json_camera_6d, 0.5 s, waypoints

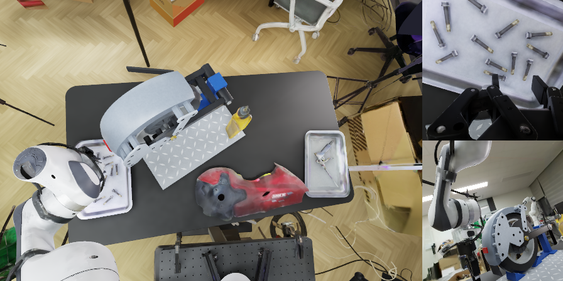R -422 98 754, -11 16 98, -43 -90 10, 49. Camera 904, 13 -17 -98
{"arm": {"position": [-0.422, 0.098, 0.754], "rotation": [-0.896, 0.412, -0.165, -0.430, -0.897, 0.098], "gripper": 0.049}}

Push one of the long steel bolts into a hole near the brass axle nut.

{"arm": {"position": [-0.436, 0.091, 0.767], "rotation": [-0.900, 0.393, -0.186, -0.416, -0.904, 0.103], "gripper": 0.049}}
